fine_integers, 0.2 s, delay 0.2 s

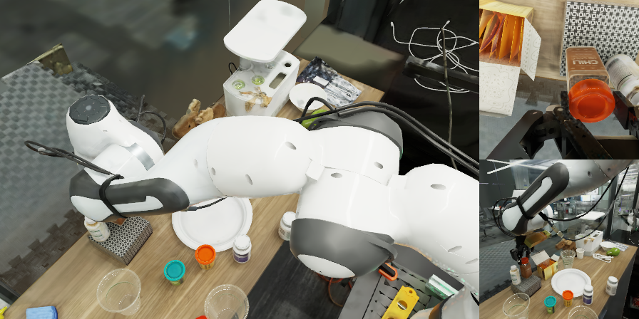R 781 169 159, 20 3 -98, -18 98 0, 44. Camera 242 396 978, 34 -49 -80, -82 -57 0
78148,16856,15949,-2593,29292,238,4363

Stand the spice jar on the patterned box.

78264,16902,15937,-2559,29277,240,838
